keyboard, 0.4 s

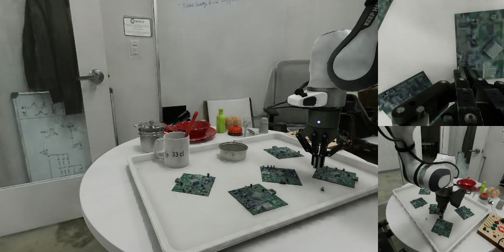R 357 266 576, 1 100 -1, 72 -1 -69, 2. Camera 305, 0 25 97, 100 2 0

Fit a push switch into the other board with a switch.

> f2 x2
